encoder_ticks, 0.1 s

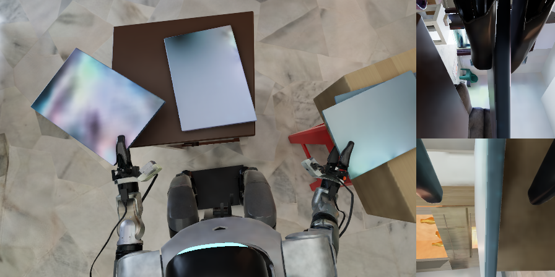R joints 9 -20 -9 55 -60 -11 -55, 187 -365 723, 88 -48 -2, -2 1 -100, 78. L joints 25 25 -4 -13 67 5 18, 262 225 833, 100 6 -1, 1 1 100, 12. Camera 148 -16 1570, 13 3 -99, -12 -99 -5
2146,1825,1940,2672,1363,1917,1417,78,2331,2329,1999,1895,2807,2106,2248,12

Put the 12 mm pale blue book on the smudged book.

2146,1825,1941,2672,1364,1916,1417,74,2331,2329,1999,1895,2807,2106,2248,0
